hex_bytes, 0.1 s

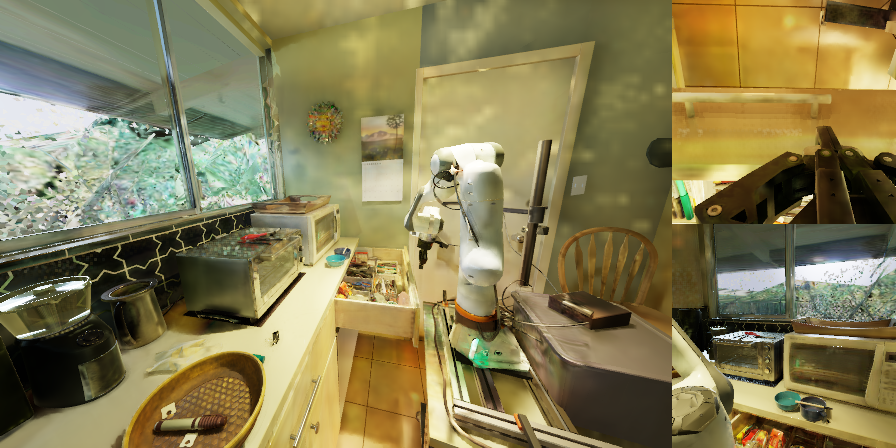R 465 511 1093, -11 99 3, -25 0 -97, 0. Camera 733, -1 22 98, 100 3 0

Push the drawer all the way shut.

8037FE8807FF7F5805FF2
